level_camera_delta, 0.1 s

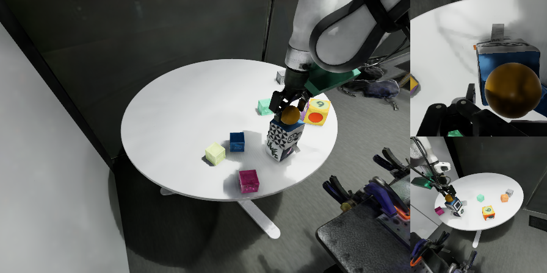R 226 418 479, 0 100 0, -90 0 -44, 84. Camera 602, -6 71 70, 100 8 0

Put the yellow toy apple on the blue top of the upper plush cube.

R501479499500500500500
